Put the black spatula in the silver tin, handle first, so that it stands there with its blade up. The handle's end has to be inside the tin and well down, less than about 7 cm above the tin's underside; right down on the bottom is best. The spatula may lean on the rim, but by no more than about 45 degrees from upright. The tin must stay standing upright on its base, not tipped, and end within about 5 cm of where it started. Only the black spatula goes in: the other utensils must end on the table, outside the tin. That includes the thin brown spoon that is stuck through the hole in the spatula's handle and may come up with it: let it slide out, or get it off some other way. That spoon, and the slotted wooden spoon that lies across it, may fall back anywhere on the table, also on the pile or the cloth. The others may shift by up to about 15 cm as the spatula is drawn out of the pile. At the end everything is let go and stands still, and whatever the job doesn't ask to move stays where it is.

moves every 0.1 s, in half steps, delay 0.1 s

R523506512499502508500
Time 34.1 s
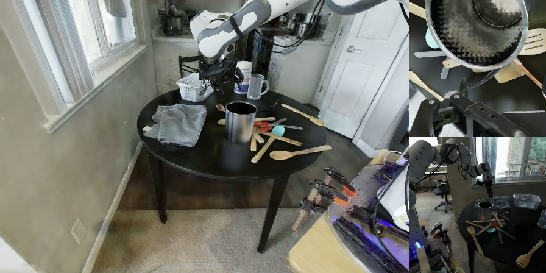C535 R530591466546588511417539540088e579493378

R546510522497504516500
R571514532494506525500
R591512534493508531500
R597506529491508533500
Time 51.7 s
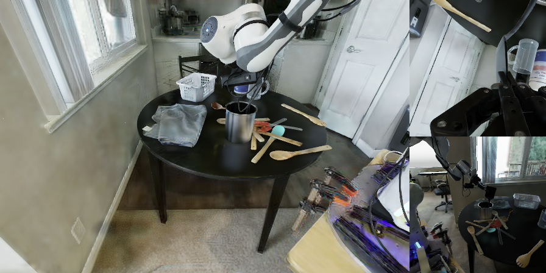C535 R551565454560552560421532552002e587466346

R504534502497498506498
R504534502497498506498
R504528500497498506498
R504524500497498506498
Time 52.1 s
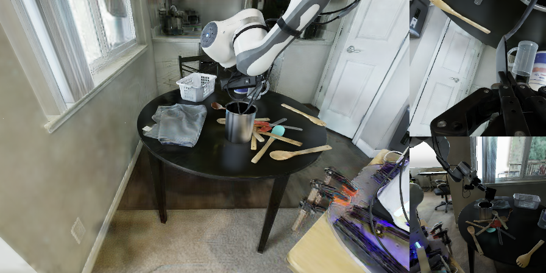C535 R551568454560552560421532552002e585467346

R502518500497498506498
R502516500497498506498
R502514500497498506498
R502514500497498506498
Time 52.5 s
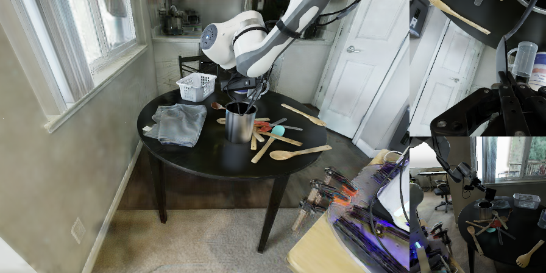C535 R551569454560552560420532552002e585467346

R504512500
R506506497
R504502496
R502496496
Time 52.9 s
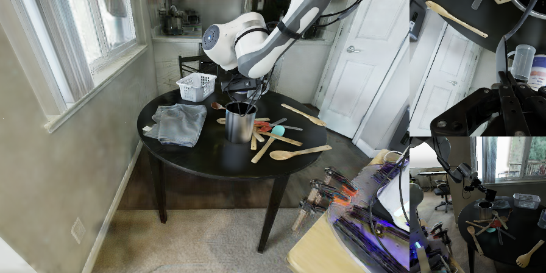C535 R552571455559554560420531551002e585467347

R500494496
R500494496
R502494498
hold
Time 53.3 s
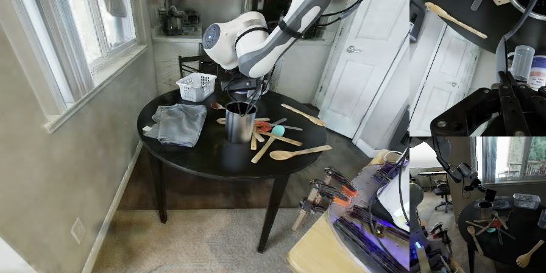C535 R552571454558555560419530551002e586467347

hold
hold
hold
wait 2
R498500500502500498540
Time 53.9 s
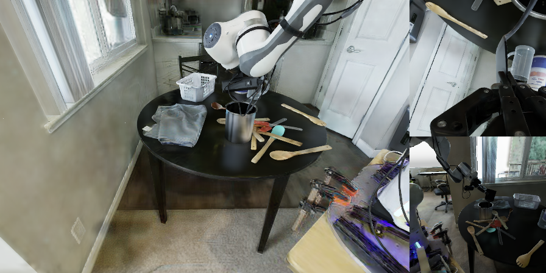C535 R552571454558555560419530550002e586466347

R498498500502500498540
R498498498500502500540
R496498496500502500540
R491492493500502500540
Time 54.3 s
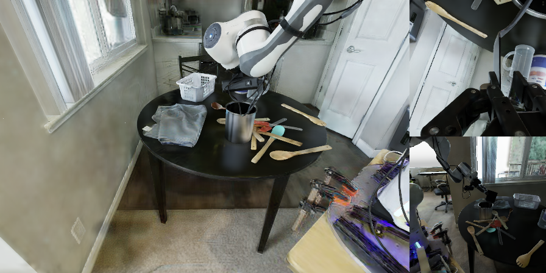C535 R552571454558555560419530550029e586466347

R487484487500502500540
R473462470500502500540
R460438455500502498536
R446420441500502498527
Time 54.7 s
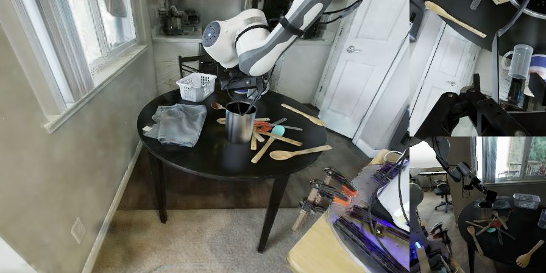C535 R550569453558555561419530550066e587466346

R439410431498502498517
R457434446496504498508
R477462466494504499500
R495488484494504497500
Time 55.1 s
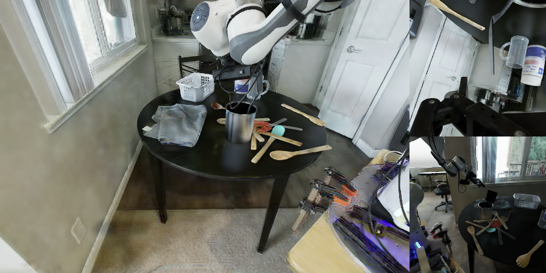C535 R542557445557554562418528550088e590463343

R503500494494504497500
R503504494494504497500
R501504494494502497500
R500502496496502496500
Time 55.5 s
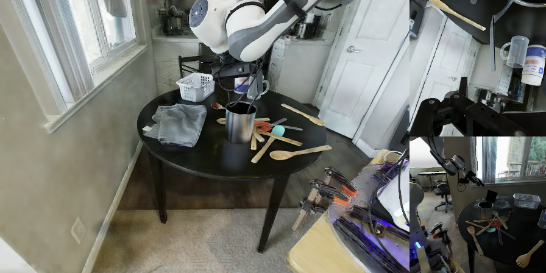C535 R542556444557554561419528551088e590463342

hold
hold
R496500502
R496502502
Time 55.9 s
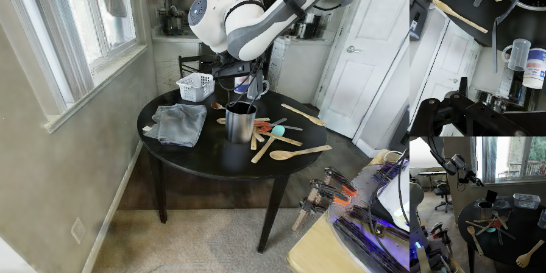C535 R542556443558555560419530551088e590463342

hold
hold
hold
hold
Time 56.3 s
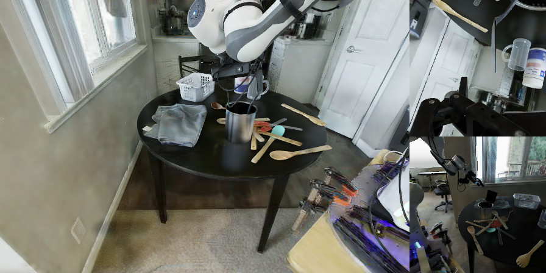C535 R541556444559554560420531551088e589463342

hold
hold
hold
hold
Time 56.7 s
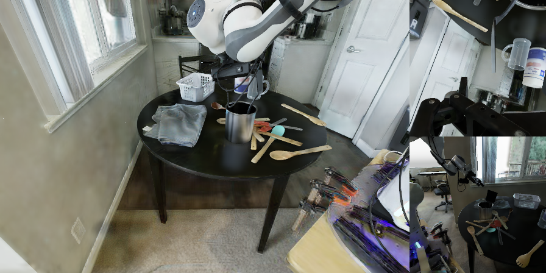C535 R541556444559554560420531551088e589463342

hold
hold
hold
hold
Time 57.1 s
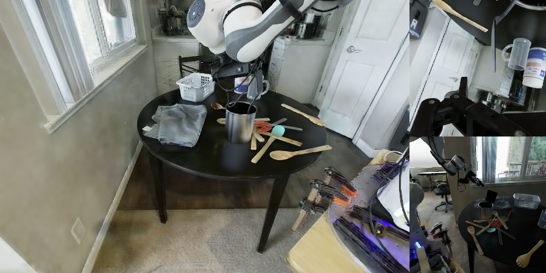C535 R541556444559554560420531551088e589463342

hold
hold
hold
hold
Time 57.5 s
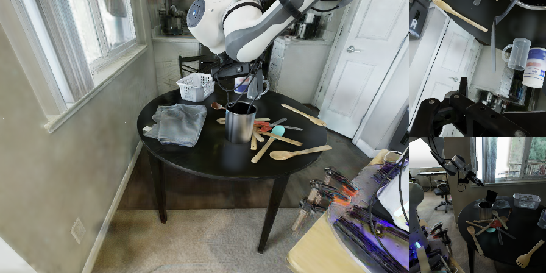C535 R541556444559554560420531551088e589463342

done
